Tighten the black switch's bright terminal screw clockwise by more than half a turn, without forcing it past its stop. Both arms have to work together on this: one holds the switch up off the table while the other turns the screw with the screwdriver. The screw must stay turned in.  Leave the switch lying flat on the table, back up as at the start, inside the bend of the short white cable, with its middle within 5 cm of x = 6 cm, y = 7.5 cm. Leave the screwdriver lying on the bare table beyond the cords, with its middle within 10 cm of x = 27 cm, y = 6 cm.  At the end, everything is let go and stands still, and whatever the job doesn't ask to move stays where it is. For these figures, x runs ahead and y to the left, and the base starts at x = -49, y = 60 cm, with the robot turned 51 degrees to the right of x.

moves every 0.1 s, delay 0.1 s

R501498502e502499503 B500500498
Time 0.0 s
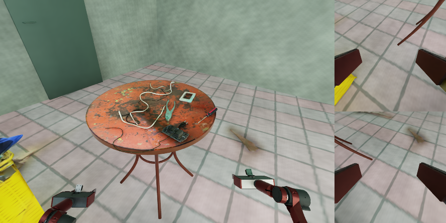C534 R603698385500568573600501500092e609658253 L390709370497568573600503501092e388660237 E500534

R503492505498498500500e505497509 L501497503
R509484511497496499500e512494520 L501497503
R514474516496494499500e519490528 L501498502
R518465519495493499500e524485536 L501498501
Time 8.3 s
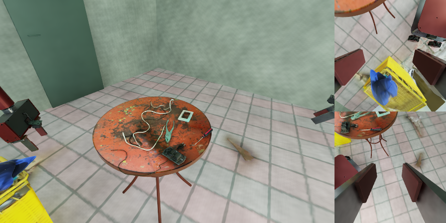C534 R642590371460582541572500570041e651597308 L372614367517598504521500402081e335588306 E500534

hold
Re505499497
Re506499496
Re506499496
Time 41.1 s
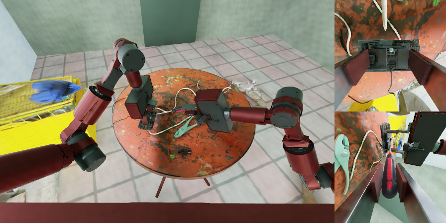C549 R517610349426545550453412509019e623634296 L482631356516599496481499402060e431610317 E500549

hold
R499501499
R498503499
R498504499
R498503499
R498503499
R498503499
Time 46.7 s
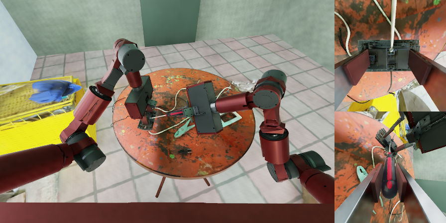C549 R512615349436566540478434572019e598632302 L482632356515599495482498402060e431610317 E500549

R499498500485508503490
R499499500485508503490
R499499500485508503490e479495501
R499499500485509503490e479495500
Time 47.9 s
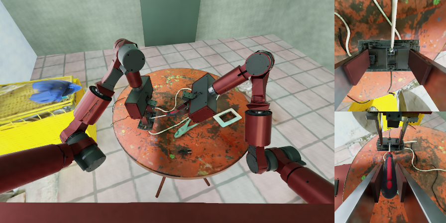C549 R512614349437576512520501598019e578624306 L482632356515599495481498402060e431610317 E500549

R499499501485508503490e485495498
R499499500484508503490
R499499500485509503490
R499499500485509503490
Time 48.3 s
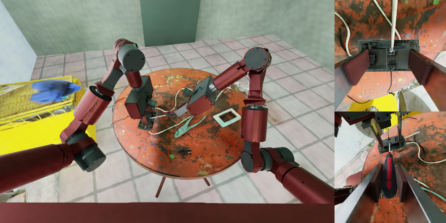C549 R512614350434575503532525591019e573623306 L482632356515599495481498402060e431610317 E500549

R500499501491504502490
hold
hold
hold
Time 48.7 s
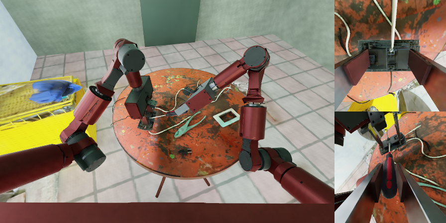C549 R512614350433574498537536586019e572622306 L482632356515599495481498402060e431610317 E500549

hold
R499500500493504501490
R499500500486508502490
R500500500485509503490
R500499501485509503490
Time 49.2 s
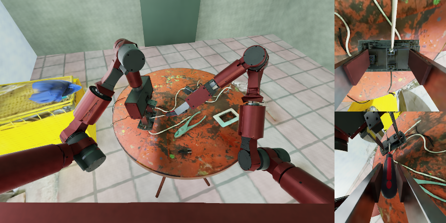C549 R512614350431572494542547577019e570621306 L482632356515599495481498402060e431610317 E500549

R500499501485509503490
R500500501485508503490
R499500501484508503490
R499500501484509503490
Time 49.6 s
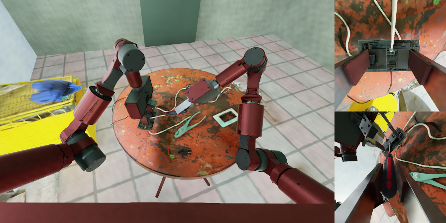C549 R512614350426566487549566557019e568620305 L482632356515599495481498402060e431610317 E500549

R500500500485509503490
R500500500485509503490
R500500501484509504490
R500500501484508504490
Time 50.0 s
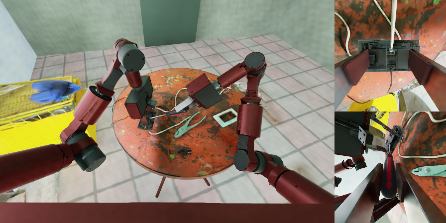C549 R512614350421559483552579532019e566620304 L482632356515599495481498402060e431610317 E500549

R500500500485508503490
R500500500485509503490
R500500500485509503490
R500500500485509503490
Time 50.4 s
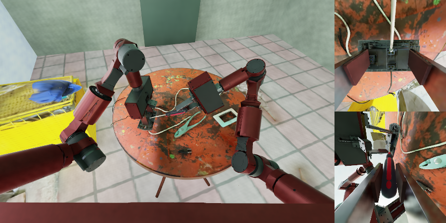C549 R512614351416550481550586504019e564621302 L482632356515599495481498402060e431610317 E500549

R500500500484509503490
R500501500484508503490
R499501500485508503490
R500500500485509503490
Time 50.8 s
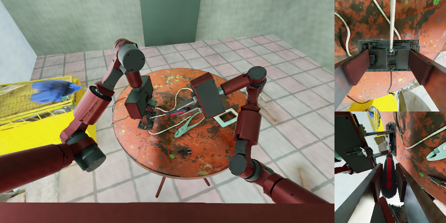C549 R512614351411541482545586477019e562622299 L482632356515599495481498402060e431610317 E500549

R500500500485509503490
R500500500485509503490
R500500500484509504490
R499501500484508504490
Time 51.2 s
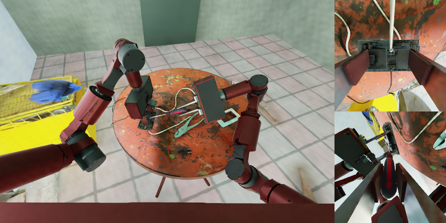C549 R512614351407533486536579450019e558623295 L482632356515599495481498402060e431610317 E500549

R499501499485508503490
R500500499485509503490
R500500500485509503490
R500501500485509503490e494504489
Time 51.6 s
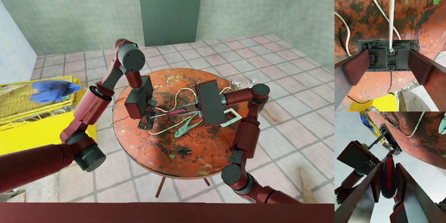C549 R512615351404525492524566429019e554624291 L482632356515599495481498402060e431610317 E500549

R499500499492505502490e498504494
hold
hold
hold
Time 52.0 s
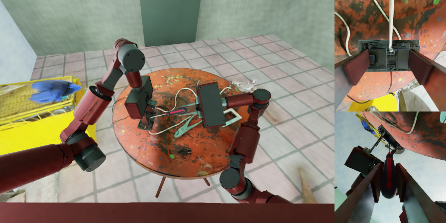C549 R512615351403522495517559421019e553626289 L482632356515599495481498402060e431610317 E500549

hold
R505497499
R511494499
R512493498
R512493498
R512493498
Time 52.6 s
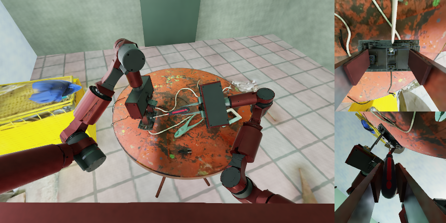C549 R515613350403522494518559421019e554625290 L482632356516599495481498402060e431610317 E500549

R507496499
R502499506505498498490
R501501512511497497490
R501501512511498497490
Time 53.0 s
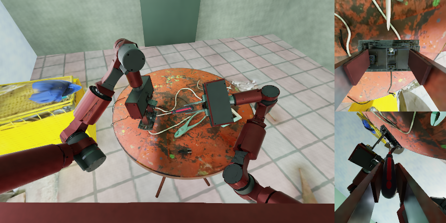C549 R518612351403524494520563425019e556625292 L482632356516599495481498402060e431610316 E500549

R501501512511498497490 L501499501500494500490
R501500513513497497490 L502499502500488500490
R502500511511497497490 L503500502500489500490
R502500512510498497490 L503500501500489500490
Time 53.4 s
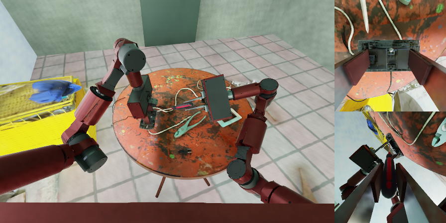C549 R518612356404529495525574437019e560624295 L483631357516599497490499400060e432610316 E500549

R501501514512497496490 L503500502500487500490
R501501512511497497490 L503500502500489500490
R501500512511498497490 L503500501500489500490
R500501513512498497490 L502500501500487500490
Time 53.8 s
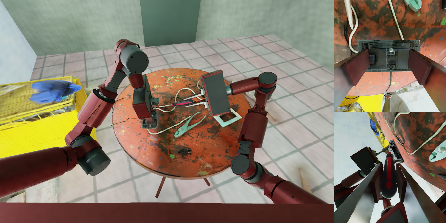C549 R519612361406535497532583454019e564623299 L484631358516599501511499401060e435611314 E500549

R500501512511498497490 L502500501500489500490
R500502511511498497490 L503500501500489500490
R499503513512497497490 L503499502500488500490
R499503512511497497490 L503500502500489500490
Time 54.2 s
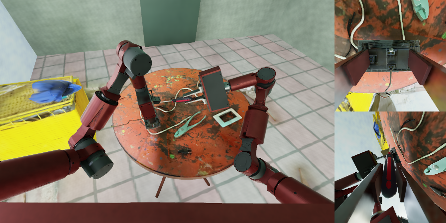C549 R519613367408539500537588471019e567622301 L485631359516599504529499404060e438612312 E500549

R499503512510498497490 L503500501500489500490
R498503513511498497490 L503500501500488500490
R498503513511497497490 L503500502500488500490
R498503513511497497490 L503500501500489500490
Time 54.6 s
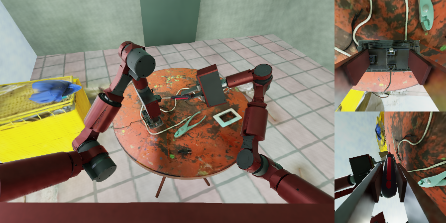C549 R518615372410543504542590488019e569622304 L487631359515599507546499411060e441613310 E500549

R497504513511498497490 L503500501500489500490
R497504513511498497490 L502500502500488500490
R499502507507499498490 L501500501500493500490
R498502507506499498490 L502500500500494500490
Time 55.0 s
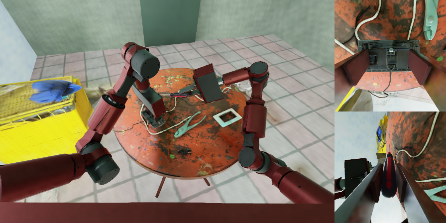C549 R516616377411546507546589503019e571621305 L488631360513599509560500420060e444613309 E500549

R496504511509498497490e508500503 L502500501500490500490
R497504513511498497490e509500503 L503500502500489500490
R499503508507498498490 L502500501500493500490
R498503508506498498490 L502500501500493500490
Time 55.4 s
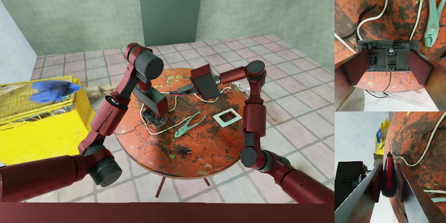C549 R515618382413548511550585516019e573621306 L488631361512599511570500429060e446613307 E500549

R497504511510498498490 L502500501500490500490
R496504512511498498490 L503500501500489500490
R497503508507499498490 L502500501500493500490
R498503508506499498490 L502500501500493500490e500499501
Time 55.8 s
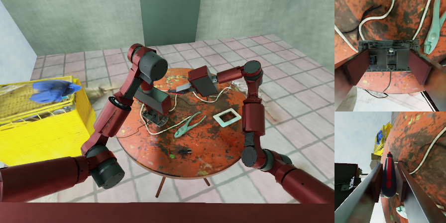C549 R514620386414549515551581529019e574621306 L489631361510599513580500440060e449612306 E500549

R497504511509498497490 L502501502500490500490e502499500
R496505512510497497490 L503501502500490500490
R497503509507498498490 L502500501500493500490
R497503509507499498490 L502500501500493500490
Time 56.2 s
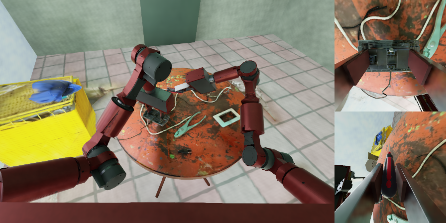C549 R512622390416550519553574541019e575621307 L490631362508599514587500451060e450612306 E500549

R496504511510498498490 L503501501500490500490
R496505512510498498490 L503500501500489500490
R497504508507499498490 L502500501500492500490
R497503508507498498490 L502500501500493500490
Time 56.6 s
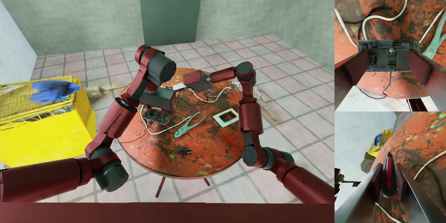C549 R511624395417550523554566552019e575620307 L491632362506599515593500464060e453611304 E500549

R496504511509497498490 L503501502500491500490
R495505512510498497490 L503501502500490500490
R496504509507499498490 L502500501500492500490
R497504508507499498490 L503500501500492500490
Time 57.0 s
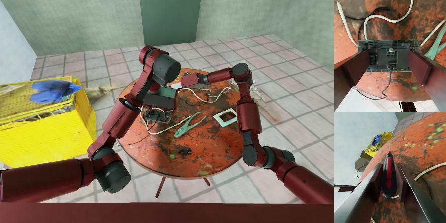C549 R509626399418550527555556562019e575620308 L492632363504599516597500477060e455610303 E500549

R496505511510498498490 L503501502500490500490
R495505512510497498490 L503501502500490500490
R497504508507498498490 L503501501500493500490
R497504509507499498490 L503501501500493500490
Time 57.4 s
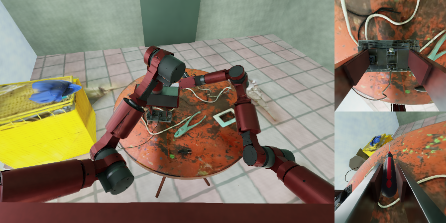C549 R507628404418549531554546571019e575620308 L494633364501599516600500491060e458609302 E500549

R496505511509498497490 L503501502500490500490
R495506511509498497490 L503501502500490500490
R496503509508499499490 L503501501500492500490
R497504508508498499490 L503501501500492500490
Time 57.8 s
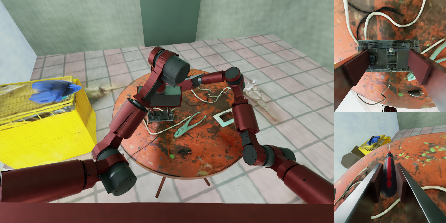C549 R506630408419547536554534577019e575620308 L495633364499599516600500505060e460608301 E500549

R496506510509498497490 L503502502500491500490
R496507511509498497490 L503502502500490500490
R496505509507498498490 L503502501500492500490
R496505509507499499490 L503502501500493500490e499497503
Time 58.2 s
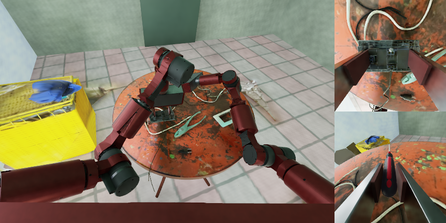C549 R504633412420545539552521583019e575619309 L496634365496599516598500519060e462606300 E500549

R496507510508498498490 L503503502500492500490e498497504
R497507509508498498490 L503503502500492500490
R497505508507499498490 L502503501500492500490
R497505506505499499490 L502502501500495500490
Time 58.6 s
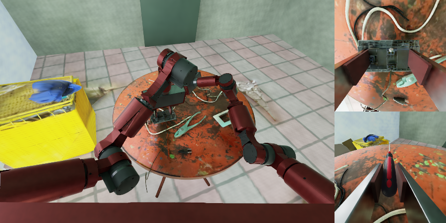C549 R503636417420543542550509586019e575618309 L497636366494599515595501531060e462605301 E500549

R499506504503499499490 L501504501500497500490
R499506503502500499490 L501506501500497500490
R499506503502500500490 L501506500500497500490
R499506502502499500490 L501506500
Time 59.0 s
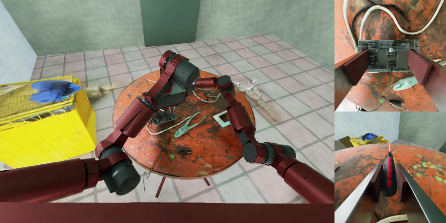C549 R502638419420542544550504587019e575618310 L498638366494599515593500536060e463605301 E500549

R499505502 L501506500500498500490e495501503
R499505502501500500490 L500505500e495501504
R500504502502500500490 L499504501500498501490
R500504501 L500504501
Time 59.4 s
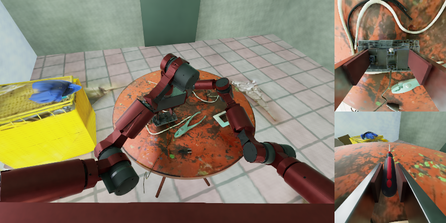C549 R501641419420541544549501587019e575618310 L498640366493599515592501539060e462606301 E500549

R499503501501500499490 L501503500
R499502501 L501502500500499500490
R500502501 L500502500
R501502500 L500502500
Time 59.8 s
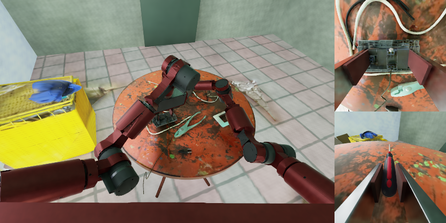C549 R501642420421541545549500587019e575618310 L498641367492599515591501541060e462606301 E500549

R500502500 L500503500
R500503500 L500503500
R500502500 L500503500
R500502500 L500502500e495502503
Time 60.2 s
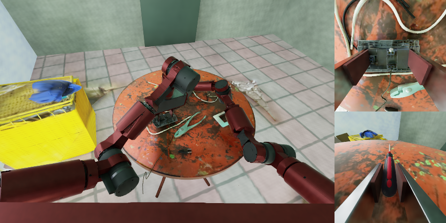C549 R501643420421541545549499587019e575618310 L498642366492599515591501541060e462606301 E500549

R500502500 L499502500e494502504
R500502500 L499503500
R500503500 L500503500
R501503500 L500503500
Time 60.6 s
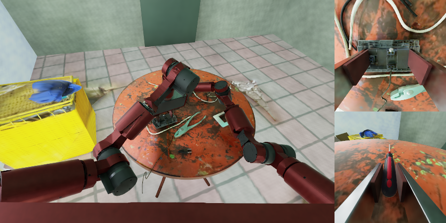C549 R501645420421541545549499587019e575618310 L498643366492599515591501541060e460607301 E500549

R500502500 L500503500
R500501501 L500502500
hold
hold
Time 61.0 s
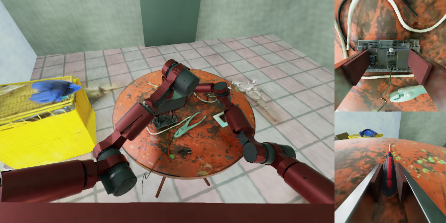C549 R501646420420541544549500587019e575618310 L498644366492599515591501541060e460607301 E500549

hold
hold
R500500500500500500522 L500500500500500500519
R500500500500500500522 L500500500500500500519
R500500500500500500509 L500500500500500500510
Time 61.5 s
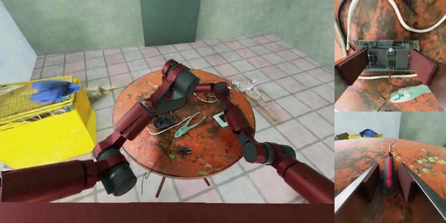C549 R501646420420541544549500587036e575618310 L498644366492599515591501541073e460608301 E500549

hold
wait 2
R500494500 L500494500
R500488500 L500488500
R500486500 L500485500
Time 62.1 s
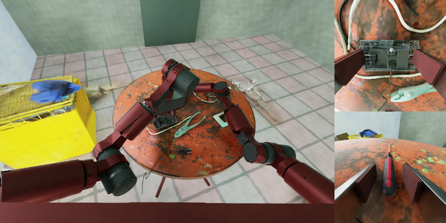C549 R501645420420541545549500587041e575618310 L498644366492599515591501541079e460607301 E500549

R500488500 L501487500
R501488499 L500488500
R502487498 L500488500
R503487498 L501488500
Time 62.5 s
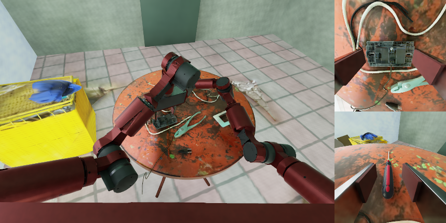C549 R502639420420541545549500587041e575617310 L498638367492599515591501541079e461604303 E500549

R503487498 L500488500
R502486498 L500488500
R503486499 L500488500
R502490499 L500490500e497494506
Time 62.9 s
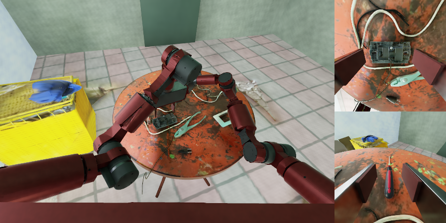C549 R503633419420540545549500587041e575618310 L498633367492599515591501541079e462602304 E500549

R501496499 L500495500e496497505
R500499500
hold
hold
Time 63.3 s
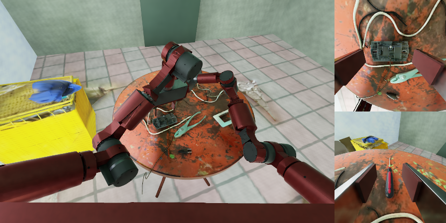C549 R503631419420540545549500587041e575617310 L498631366492599515591501541079e461600305 E500549

hold
hold
hold
hold
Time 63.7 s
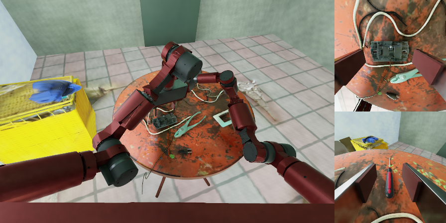C549 R503631419420540545549500587041e575617310 L498631366492599515591501541079e461600305 E500549

hold
hold
hold
hold
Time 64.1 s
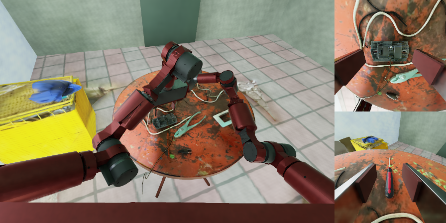C549 R503631419420540545549500587041e575617310 L498631366492599515591501541079e461600305 E500549

hold
hold
hold
hold
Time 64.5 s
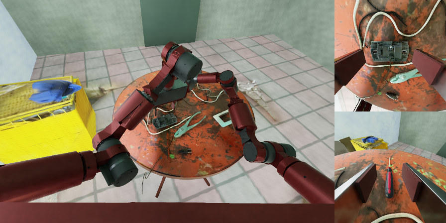C549 R503631419420540545549500587041e575617310 L498631366492599515591501541079e461600305 E500549

done
